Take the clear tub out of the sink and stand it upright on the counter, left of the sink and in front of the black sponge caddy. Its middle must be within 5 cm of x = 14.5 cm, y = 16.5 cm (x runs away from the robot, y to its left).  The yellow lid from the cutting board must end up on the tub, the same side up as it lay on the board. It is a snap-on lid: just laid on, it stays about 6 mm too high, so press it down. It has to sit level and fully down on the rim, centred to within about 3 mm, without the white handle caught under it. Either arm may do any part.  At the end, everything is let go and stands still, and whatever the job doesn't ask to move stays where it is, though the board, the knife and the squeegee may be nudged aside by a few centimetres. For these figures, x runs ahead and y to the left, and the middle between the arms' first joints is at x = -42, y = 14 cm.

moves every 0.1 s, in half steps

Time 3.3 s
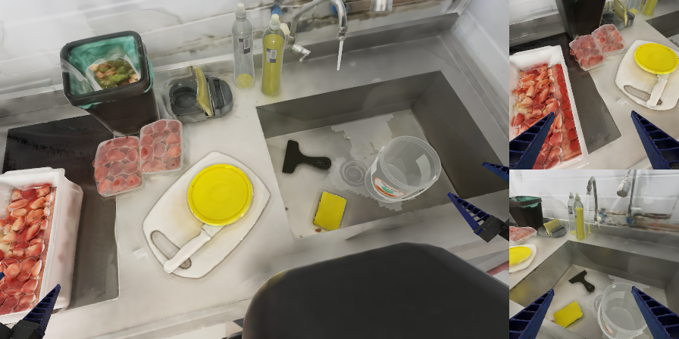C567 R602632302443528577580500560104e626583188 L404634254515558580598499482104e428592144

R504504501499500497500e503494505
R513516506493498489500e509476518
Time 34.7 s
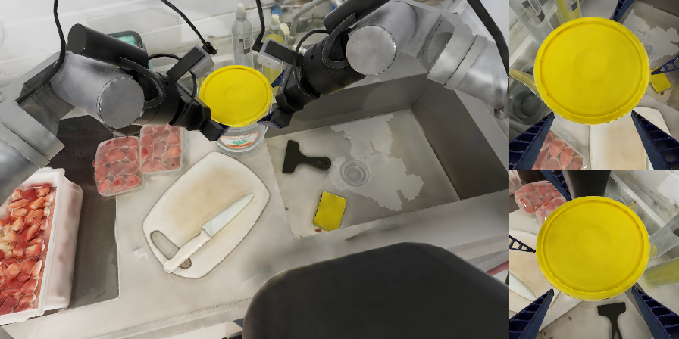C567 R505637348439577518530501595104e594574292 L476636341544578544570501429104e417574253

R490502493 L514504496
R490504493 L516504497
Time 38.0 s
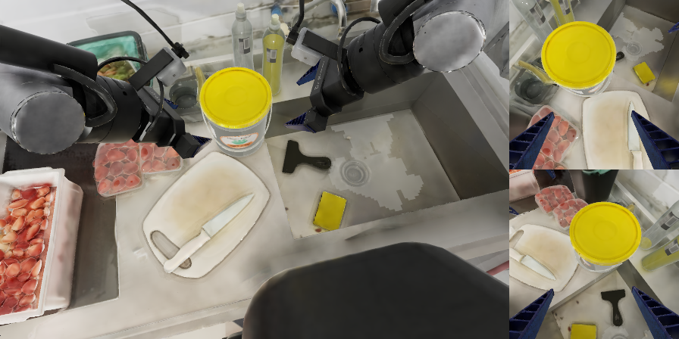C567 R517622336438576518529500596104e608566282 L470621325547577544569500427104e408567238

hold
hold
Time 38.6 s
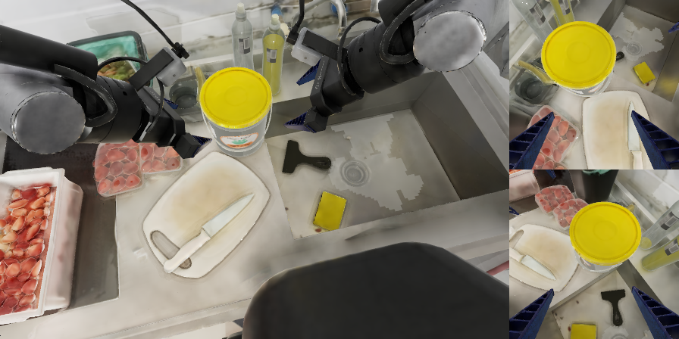C567 R517622336438576518529500596104e608566282 L470621325547577544569500427104e408567238

done
